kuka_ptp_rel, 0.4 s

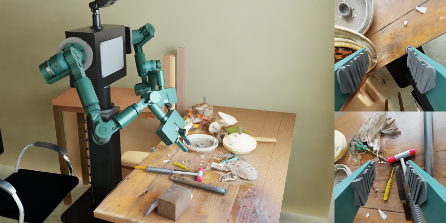R joints -62 64 56 -110 20 83 66, 499 -192 155, 56 24 -79, -8 -94 -34, 40. L joints 53 115 -49 -90 -2 122 -34, 302 70 167, 18 -11 -98, -50 -86 0, 52. Camera 943 -1675 890, -32 88 -34, 94 34 0

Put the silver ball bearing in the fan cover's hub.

R: PTP_REL {A1 -0.58, A2 -4.48, A3 2.01, A4 -2.44, A5 3.97, A6 -0.29, A7 -0.47}
R: GRIP(40.0)
L: PTP_REL {A1 5.96, A2 -0.80, A3 10.46, A4 7.50, A5 -0.65, A6 -14.87, A7 -0.79}
L: GRIP(50.8)
